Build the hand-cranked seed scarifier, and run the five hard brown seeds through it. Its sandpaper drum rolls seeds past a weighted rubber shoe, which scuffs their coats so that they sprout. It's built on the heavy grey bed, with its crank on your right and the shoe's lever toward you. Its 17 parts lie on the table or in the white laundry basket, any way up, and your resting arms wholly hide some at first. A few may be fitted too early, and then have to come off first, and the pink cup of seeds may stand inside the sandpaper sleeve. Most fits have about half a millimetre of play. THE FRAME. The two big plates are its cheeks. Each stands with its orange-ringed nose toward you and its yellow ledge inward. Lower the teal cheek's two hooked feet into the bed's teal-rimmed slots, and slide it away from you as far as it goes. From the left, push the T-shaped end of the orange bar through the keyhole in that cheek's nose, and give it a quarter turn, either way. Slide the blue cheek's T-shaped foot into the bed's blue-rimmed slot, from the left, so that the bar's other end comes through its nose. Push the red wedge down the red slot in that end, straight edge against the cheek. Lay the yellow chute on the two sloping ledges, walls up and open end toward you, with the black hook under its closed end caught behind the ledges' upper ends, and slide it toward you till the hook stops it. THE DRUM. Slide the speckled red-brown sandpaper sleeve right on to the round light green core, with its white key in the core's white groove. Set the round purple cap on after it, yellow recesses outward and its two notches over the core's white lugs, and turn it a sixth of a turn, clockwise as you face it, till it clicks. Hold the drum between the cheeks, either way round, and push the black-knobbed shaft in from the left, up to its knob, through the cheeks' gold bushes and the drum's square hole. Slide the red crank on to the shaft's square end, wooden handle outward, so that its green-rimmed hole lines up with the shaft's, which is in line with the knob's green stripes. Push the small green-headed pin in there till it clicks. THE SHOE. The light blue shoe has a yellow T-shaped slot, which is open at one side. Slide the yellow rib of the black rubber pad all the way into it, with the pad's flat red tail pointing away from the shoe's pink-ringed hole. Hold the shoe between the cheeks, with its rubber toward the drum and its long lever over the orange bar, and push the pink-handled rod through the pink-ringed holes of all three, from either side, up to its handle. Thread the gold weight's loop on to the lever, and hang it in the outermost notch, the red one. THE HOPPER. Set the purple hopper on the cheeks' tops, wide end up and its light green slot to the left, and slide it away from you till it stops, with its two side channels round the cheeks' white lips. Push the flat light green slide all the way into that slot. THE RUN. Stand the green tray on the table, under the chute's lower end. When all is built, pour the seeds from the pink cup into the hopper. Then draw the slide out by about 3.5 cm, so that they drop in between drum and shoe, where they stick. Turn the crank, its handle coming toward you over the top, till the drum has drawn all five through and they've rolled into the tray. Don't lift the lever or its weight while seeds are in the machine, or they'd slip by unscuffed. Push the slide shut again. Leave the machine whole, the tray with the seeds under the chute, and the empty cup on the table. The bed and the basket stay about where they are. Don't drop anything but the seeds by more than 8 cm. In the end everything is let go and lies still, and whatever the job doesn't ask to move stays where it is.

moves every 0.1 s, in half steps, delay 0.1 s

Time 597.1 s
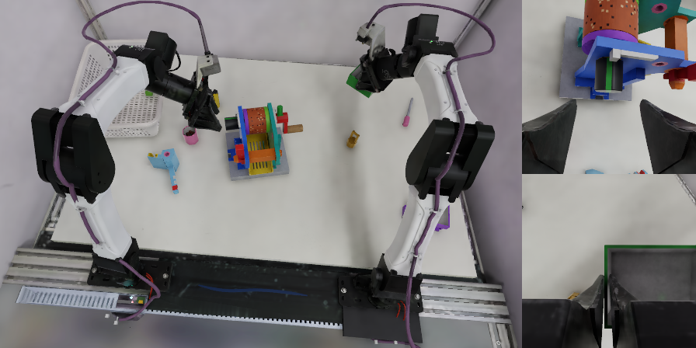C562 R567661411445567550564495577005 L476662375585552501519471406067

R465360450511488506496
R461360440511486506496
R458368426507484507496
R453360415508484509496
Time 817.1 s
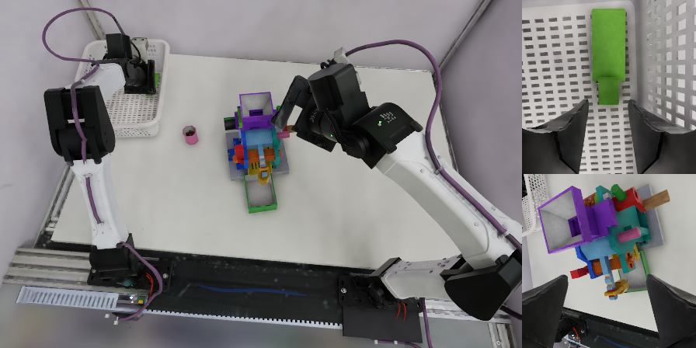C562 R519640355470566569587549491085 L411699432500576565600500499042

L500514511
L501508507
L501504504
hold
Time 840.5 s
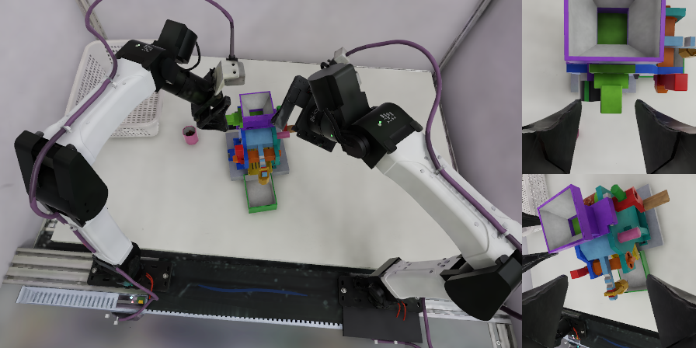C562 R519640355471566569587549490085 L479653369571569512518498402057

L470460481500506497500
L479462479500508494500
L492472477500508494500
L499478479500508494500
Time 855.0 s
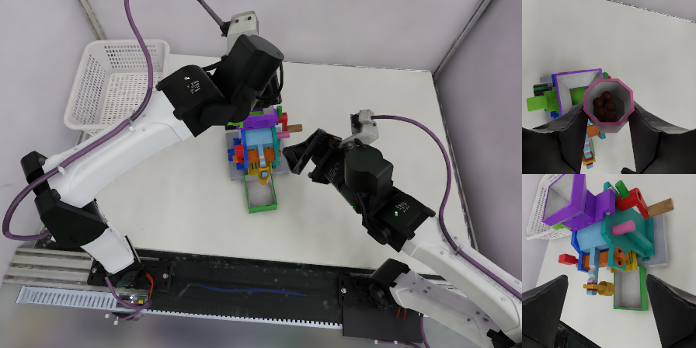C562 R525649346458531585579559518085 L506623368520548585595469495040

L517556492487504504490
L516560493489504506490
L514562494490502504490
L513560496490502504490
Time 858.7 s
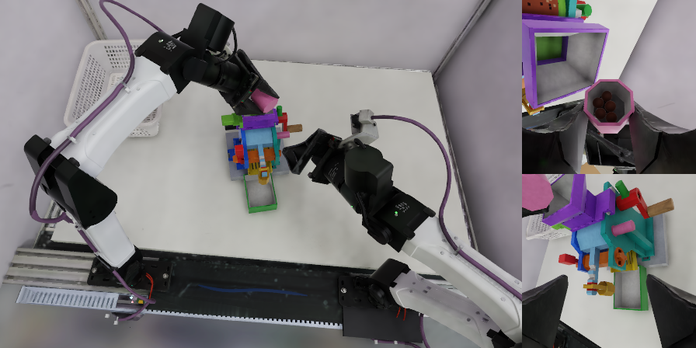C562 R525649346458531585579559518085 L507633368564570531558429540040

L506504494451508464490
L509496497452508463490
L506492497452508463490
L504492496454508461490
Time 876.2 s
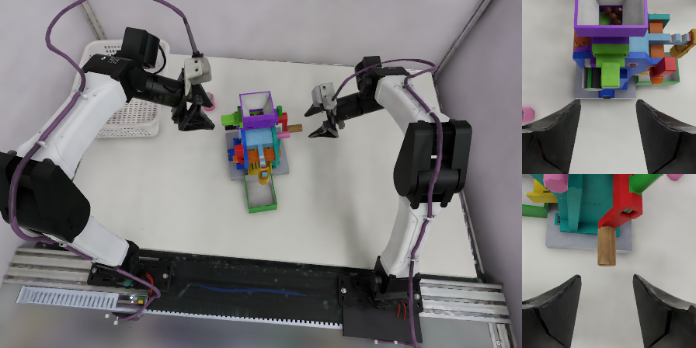C562 R531674382414550499484473595056 L474649367585551514516500401059

R497494500 L499496499
R499494501
R499496501 L500496500
R500496503 L499496501
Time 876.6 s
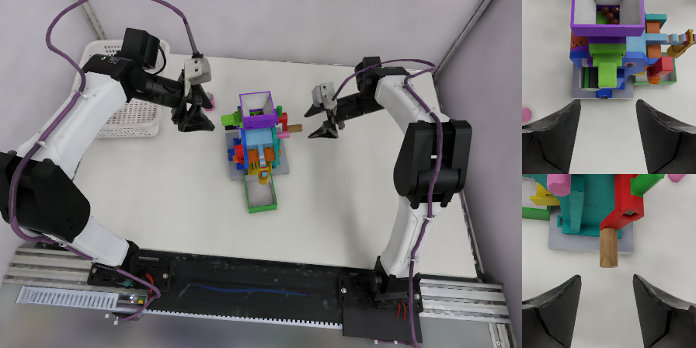C562 R531674382413549499484474595056 L474649366585551513516499401059

L499496501
L499496501
L501496501
L501496501
L501496501
L499496501
R490504501501500501492 L510506504503500500488
R479510498500500500492 L521516504501500501488
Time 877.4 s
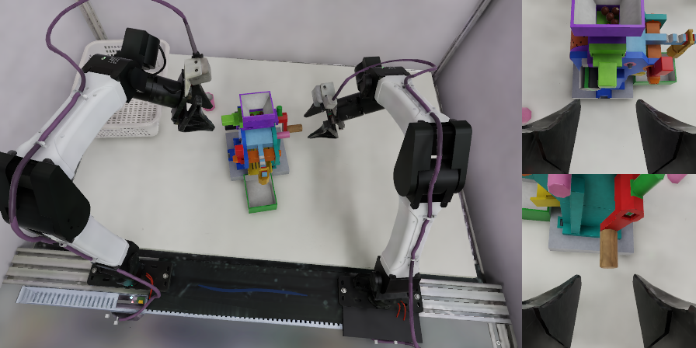C562 R531674382413549499484474595054 L474649366585551513516499401056

R469516500500500500495 L531522509503500500491
R467520498 L534528509
R476516501 L521524516
R482512504 L517522520504496504500
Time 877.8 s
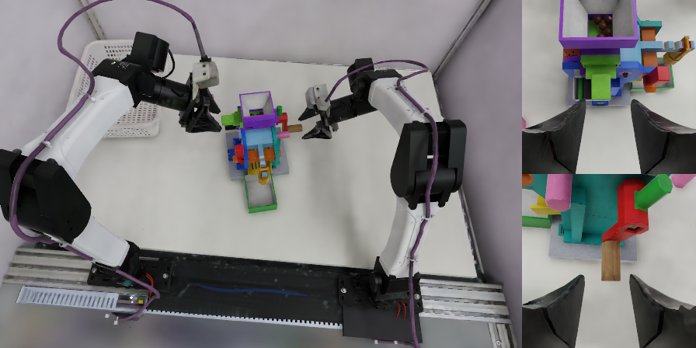C562 R526676381413549497483475595049 L479651365586549511513498401047

R486512506 L513522521504494504500
R484514501 L514526520503494506500
R487512501 L511528517500494506500
R487512501504500499500 L507526518500494506500
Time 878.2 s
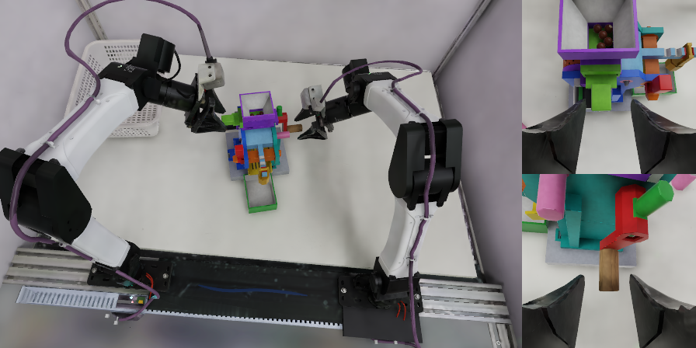C562 R524677381413548497483475595049 L482651366587549512514500401047

R489512503 L507528518500494506500
R486514503 L507530518500494506500
R487514501 L506530517500496506500
R493510501 L503528517500496506500
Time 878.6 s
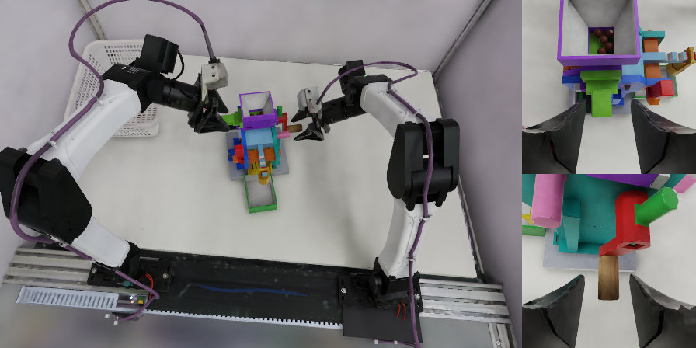C562 R521678381412548497483474595049 L483651366587548512514500401047

R499510501 L498526516500496506500
R501508501 L498526516500496506500
R501508501 L497524514500496506500
R503508500 L497524514500496506500
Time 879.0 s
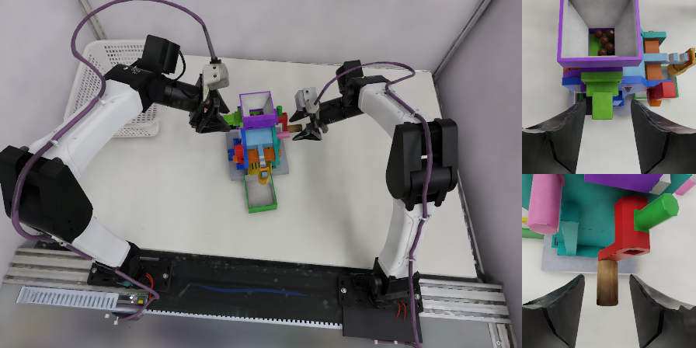C562 R521678382412548497483474595049 L483652367587548512514500401047

R503506500 L497522511500496506500
R501502501503502497460 L497516508
R501500501503502497460 L499506504
R503496503503502497465
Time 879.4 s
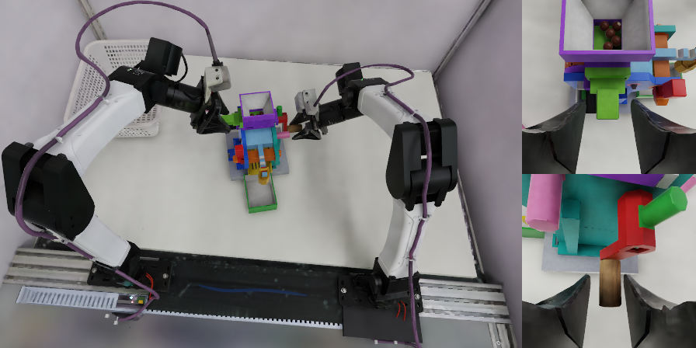C562 R521680382412548498484474595019 L483655368585551514516500401047

R503496500503500497482
R503496500503500497482
R503496500501500499482
R501496499 L501498499500500500460
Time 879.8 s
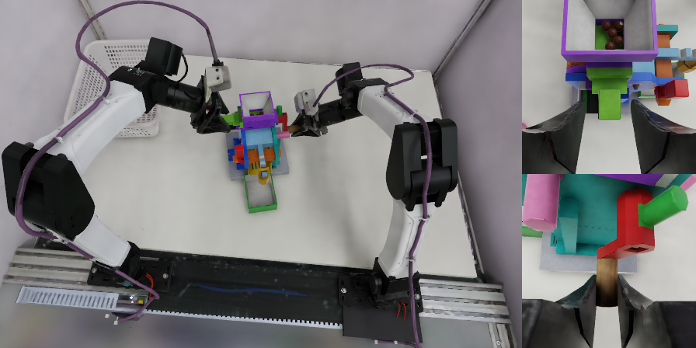C562 R521679382413549499484474595019 L483655368585551514516501401047

R501496499 L501498499500500500460
L501498499500500500464
L500498500500500500479
L500498500500500500479
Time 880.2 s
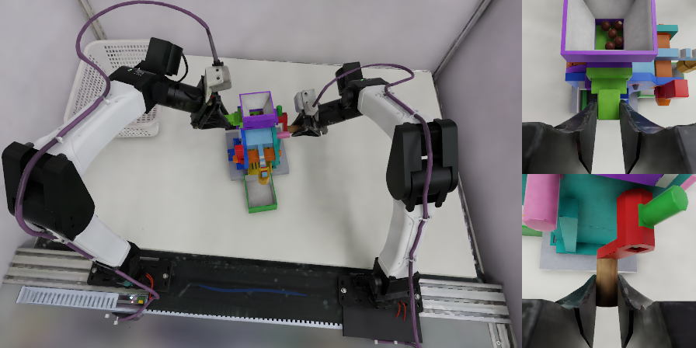C562 R521679382413549499484474595019 L483655368585551514516500401021

L501498499500500500479
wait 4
L489498500
L477498500
L467498498
L463498494
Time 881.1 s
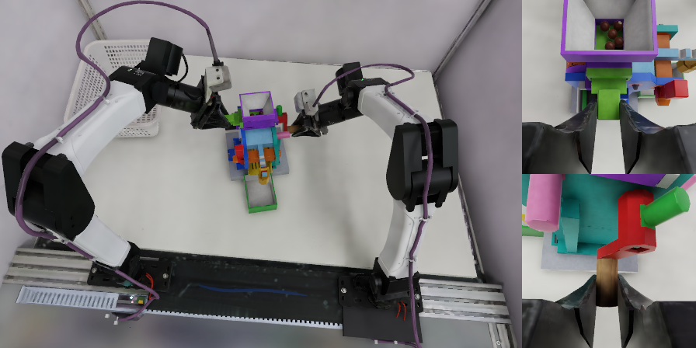C562 R521679381413549498483474595019 L483655368585551514516500401021

L466498494
L466498494
L466498494
L465498493
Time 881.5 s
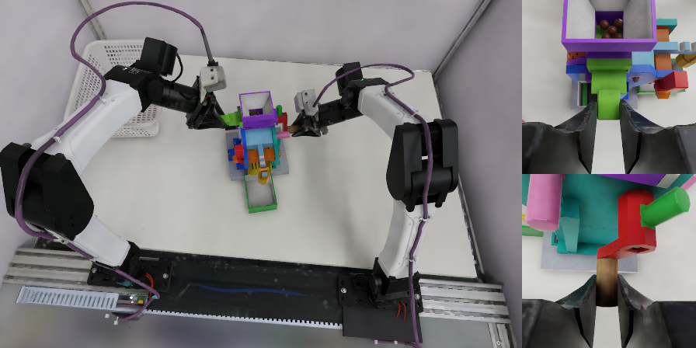C562 R521679381413549498483474595019 L480655368585550513515500401021

L465498493
L465498493
L465498493
L470498493
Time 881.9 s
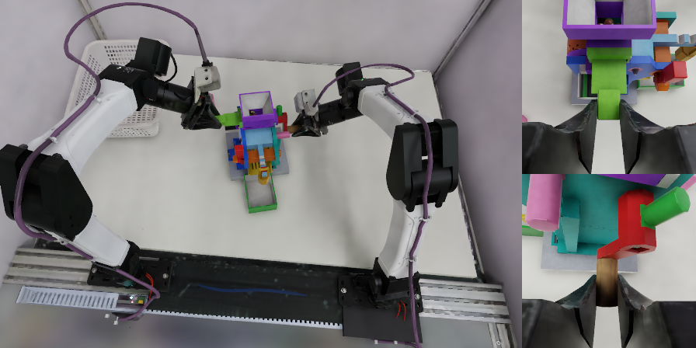C562 R521679381413549498483474595019 L477655367585551513515499401021

L476498496
L482498496
L483498497
L484498496
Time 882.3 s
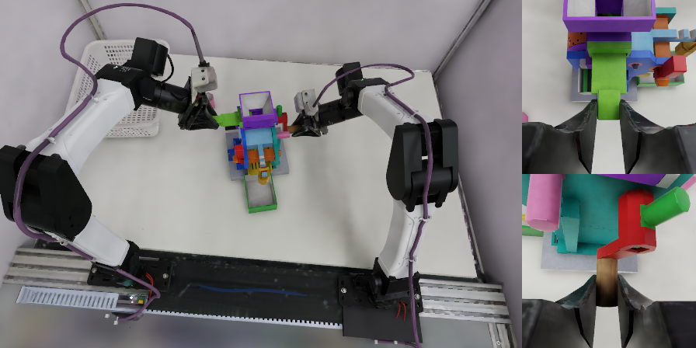C562 R521679381413549498483474595019 L476655367585551513515500401021

L484498496
L486498497
L492498497
L496498499
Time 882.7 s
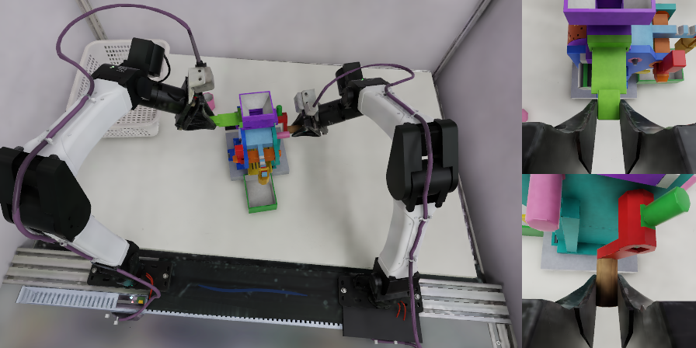C562 R521679381413549498483474595019 L474655367585551513516499401021

hold
hold
hold
hold
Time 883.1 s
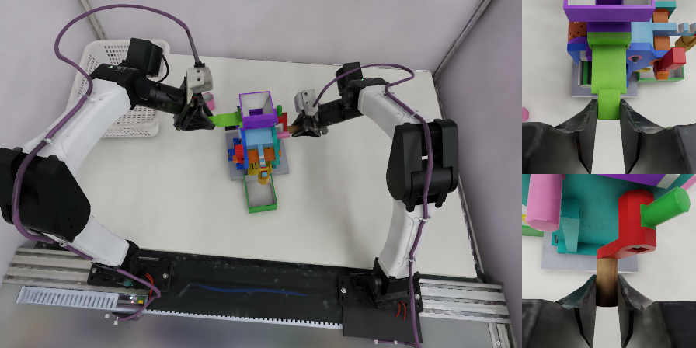C562 R521679381413549498483474595019 L474655367585551513516500401021

R494498523
R490498541
R488484562
R485472582
R485446573507500501490
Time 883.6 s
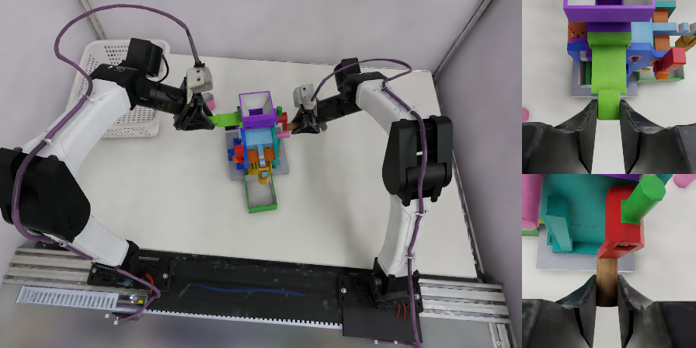C562 R520679387413550497483477596019 L474655367585551513516500401021

R490428555507500501490
R496424516
R502446487487500498490
R506470472489500497490
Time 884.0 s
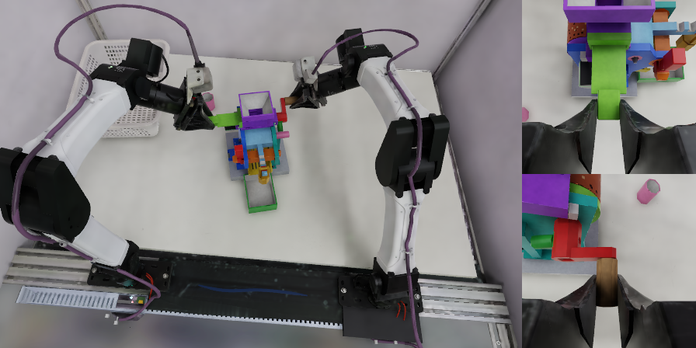C562 R519663393412548500484471594019 L474655367585551513516500401021

R509470463493500499490
R509478449
R512478429
R513496422
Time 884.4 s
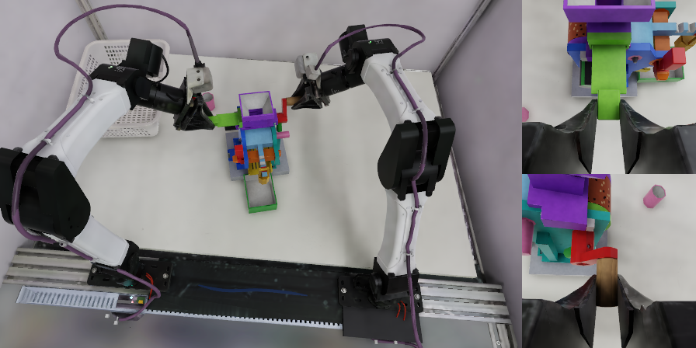C562 R520659386413549498483474595019 L474655367585551513516500401021

R512518429
R509538452
R506548463508502500490
R504560482506502500490
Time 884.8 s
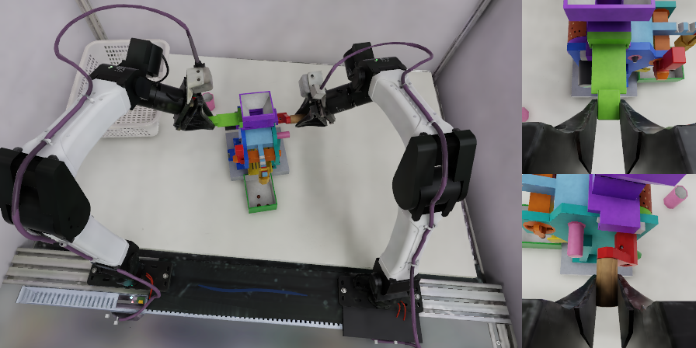C562 R522664376413549498483474595019 L474655367585551513516500401022

R501568493
R500556500
R498554513
R497550520
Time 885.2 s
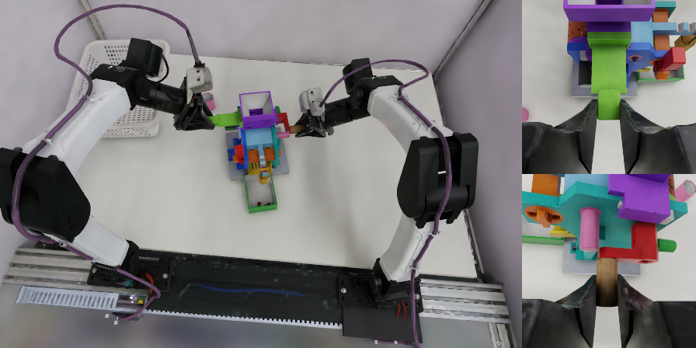C562 R522670374413548499483471594019 L474655367585551513516500401022

R496552524
R497558528
R497554528
R497544531
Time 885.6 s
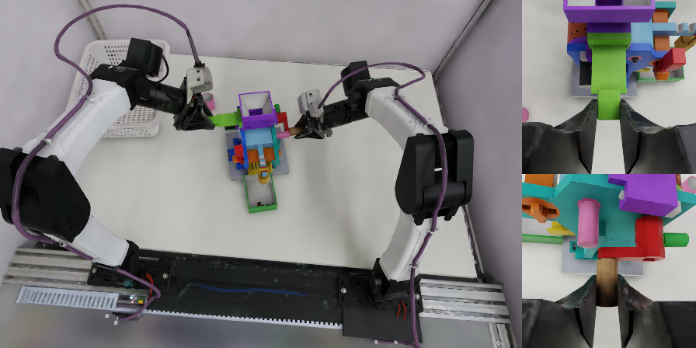C562 R522674375413548498483474595019 L474655367585551513516500401022

R497534534
R495532535
R495532538
R495528538
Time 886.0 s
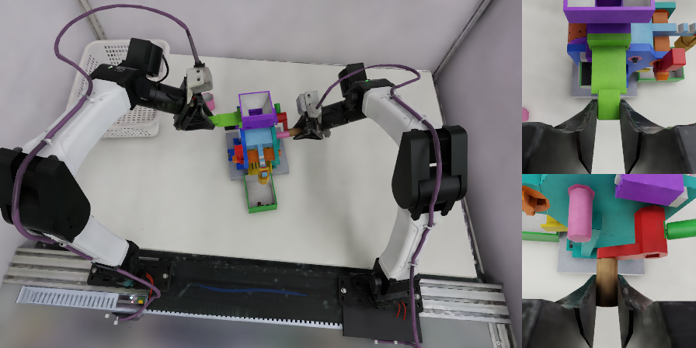C562 R521676377413549497483475595019 L474655367585551513516500401022

R495522535
R497518531
R498514527
R497514525
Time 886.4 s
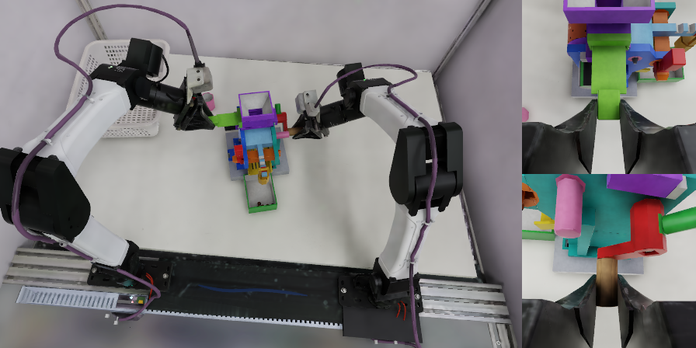C562 R521677378413549497483476595019 L474655367585551513516500401022

R497514525
R497514525
R498512524
R500508517
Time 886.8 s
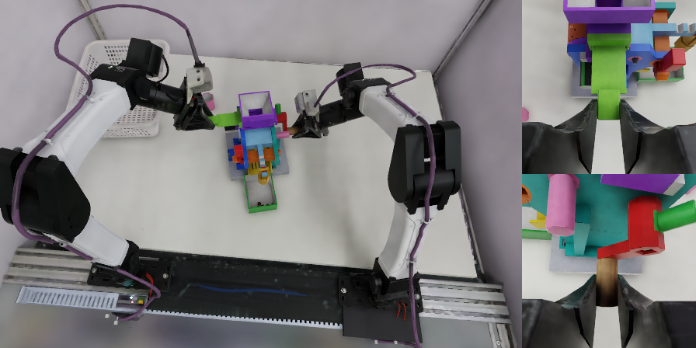C562 R521679380413549498483475595019 L474655367585551513516500401022

R500502508
hold
hold
hold
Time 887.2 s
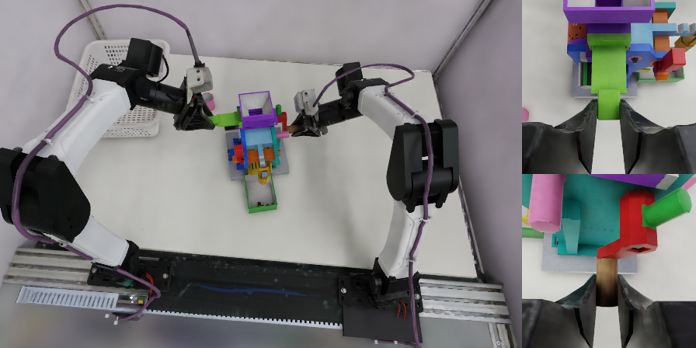C562 R521679381413549499484474595019 L474655367585551513516500401022

hold
L514500500
L525500500
L531500503
L534500506
L524500507
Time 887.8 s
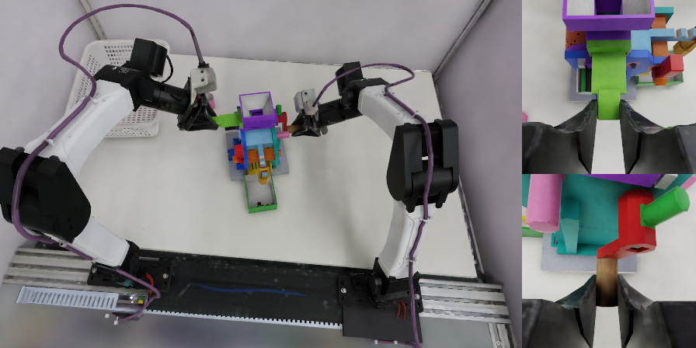C562 R521679381413549499484474595019 L477655366585551513515500401022

L523502512
L523502512
L524502513
L525502514
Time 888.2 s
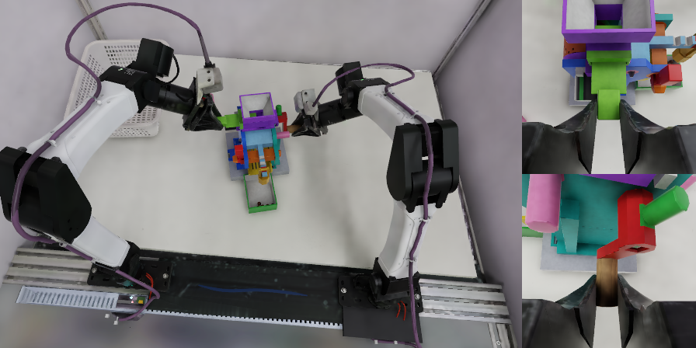C562 R521679382413549499484474595019 L479655366585551513515500401022

L527502516
L525502517
L522502517
L517502517
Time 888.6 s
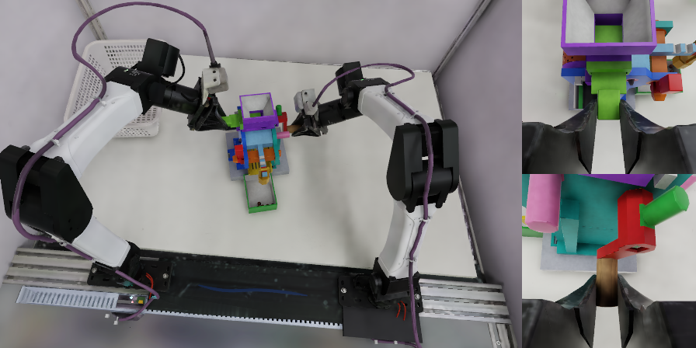C562 R521679382413549499484474595019 L482655367585551513515500401022

L511502517
L508502517
L507500516
L507502516
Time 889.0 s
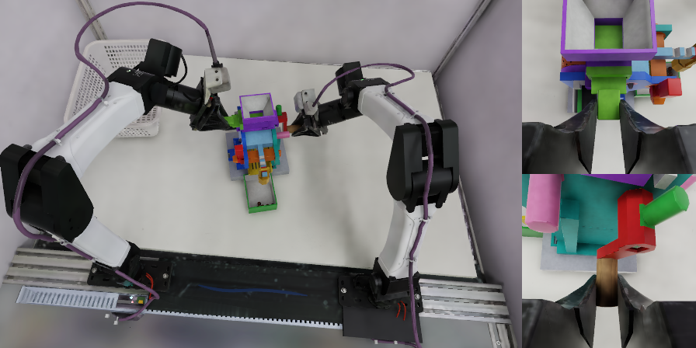C562 R521679382413549499484474595019 L483655367585551513515499401022

L504500516
L503500514
L503500514
L503500514
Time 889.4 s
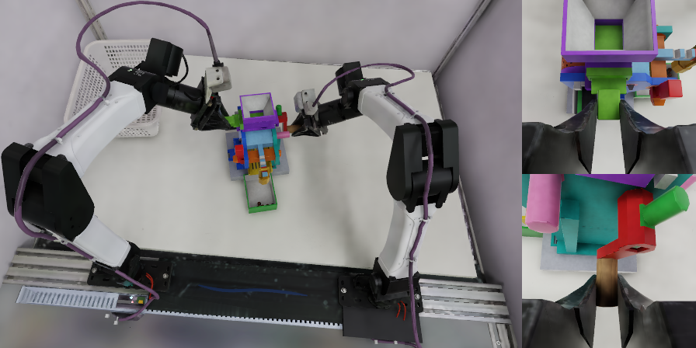C562 R521679382413549499484474595019 L483655367585551512516498401022

L503500514
L503500514
L503500514
L503500514
L503500514
L503500514
L503500514
L503500514
L498500510501498501490
L496500507497500500490
L494500508
L493500513
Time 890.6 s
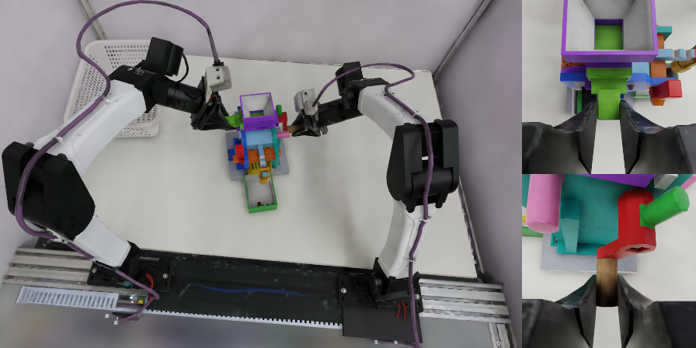C562 R521679381413549499484474595019 L483655367585551512515497401022

L497500511
L498500510
L497500508
L497500511
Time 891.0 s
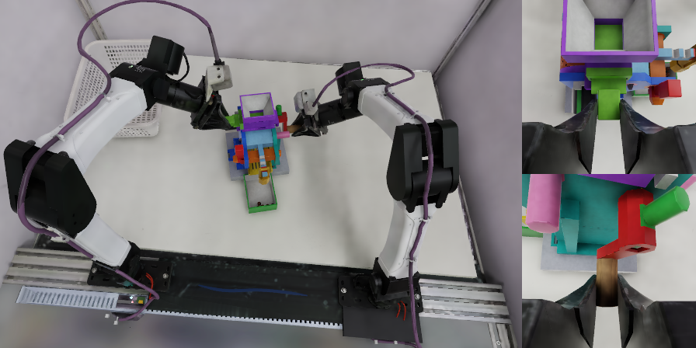C562 R521679381413549499484474595019 L483655367585552511515496401022

L497500511
L497500508
L497500508
L497500508
L498500510
L497500508
L497500508
L498500510
L498500510
L497500508
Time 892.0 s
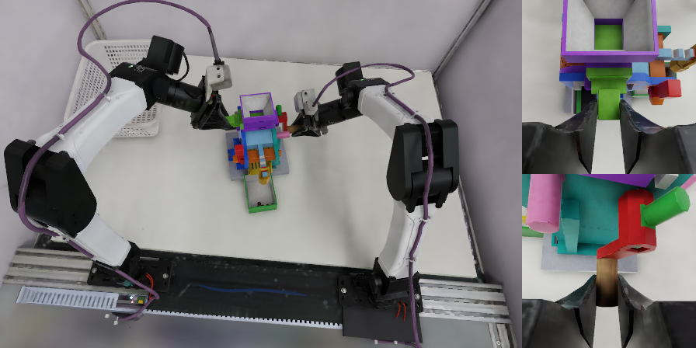C562 R521679381413549499484474595019 L483655367585552510515495401022

L497500508
L497500508
L497500508
L497500506
L499500504500500500490
L499500507
L497500508
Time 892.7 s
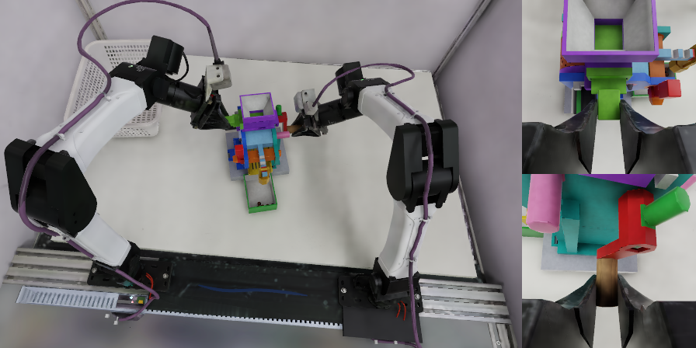C562 R521679381413549499484474595019 L483655367585551510515495401022

L497500508
L497500508
L497500508
L497500508
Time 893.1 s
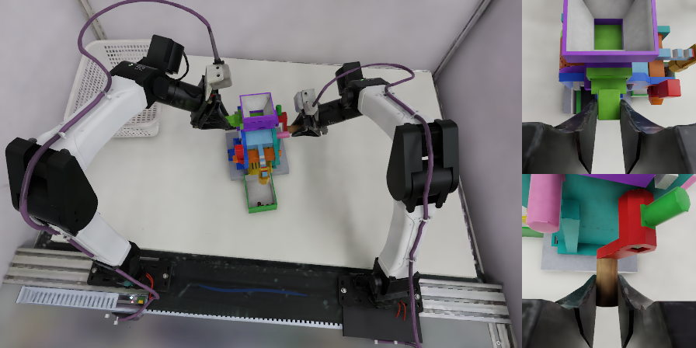C562 R521679381413549499484474595019 L483655367585551509514494401022

L497500508
L497500508
L497500508
L497500508
L497500508
L498500510
L497500508
L497500508
L497500508
L498500510
L497500508
L497500508
L497500508
L497500508501500501536
L497500508503500500536
L497500508503498500533
L493500493
L493500487
